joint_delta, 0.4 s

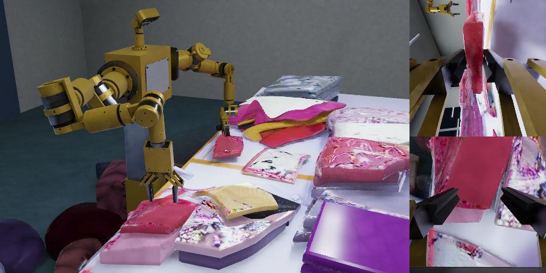R joints 31 5 -16 -81 103 105 -90, 335 -589 190, -6 23 -97, 97 24 0, 69. L joints 57 15 33 -77 135 84 -91, 263 364 70, 38 -92 -8, -3 8 -100, 25. Camera 903 -1735 877, -32 88 -34, 94 35 0

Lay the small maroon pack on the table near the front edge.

R500500500500500500500501 L508497504516502518495475
